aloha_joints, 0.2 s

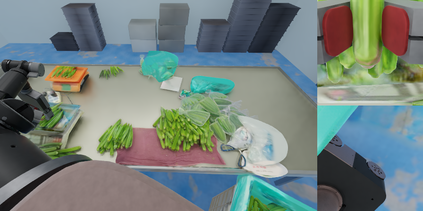R joints -108 88 -69 134 10 -117 -144, 143 -562 67, 0 0 -100, -79 -61 0, 106. L joints -93 -33 67 -55 -34 81 29, 163 952 150, -5 29 -96, 13 -95 -29, 19. Torso joints 206. Base. Head 30 48. Camera 66 41 862, 57 34 -74, 51 -86 -1
[-1.617, -0.584, 1.170, -0.964, -0.593, 1.412, 0.513, 0.18, -1.883, 1.530, -1.199, 2.335, 0.172, -2.046, -2.518, 1.00, 0.206, 0.000, 0.000, 0.000, 0.524, 0.839]

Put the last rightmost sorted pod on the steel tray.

[-1.617, -0.584, 1.166, -0.974, -0.593, 1.424, 0.513, 0.26, -1.883, 1.530, -1.199, 2.335, 0.172, -2.046, -2.518, 1.00, 0.206, 0.000, 0.000, -0.001, 0.525, 0.839]
